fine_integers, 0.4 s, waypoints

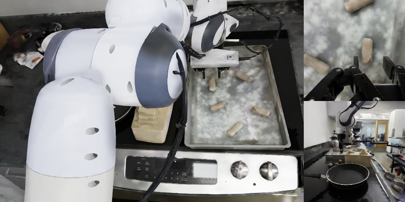R 680 -175 57, 0 0 -100, -4 100 0, 46. Camera -4 -208 872, 56 22 -80, 14 -98 -17
68007,-17524,5659,-598,31386,33,4636

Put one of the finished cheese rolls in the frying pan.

67598,-17682,3511,-59,31409,-106,4699
